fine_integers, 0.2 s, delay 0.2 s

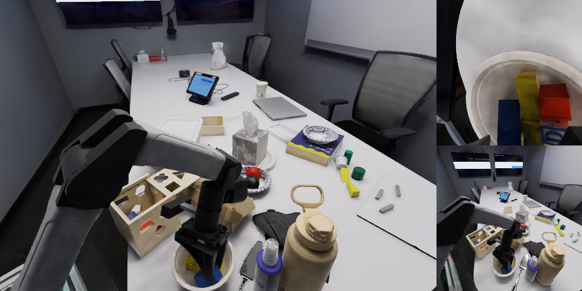R 312 -122 59, -44 -10 -89, 85 26 -45, 43. Camera 135 -328 561, 60 60 -52, 69 -72 -4
31194,-12230,5894,-16702,-22393,5089,4331

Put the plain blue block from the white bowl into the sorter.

31245,-12228,6236,-16702,-22393,5089,1819
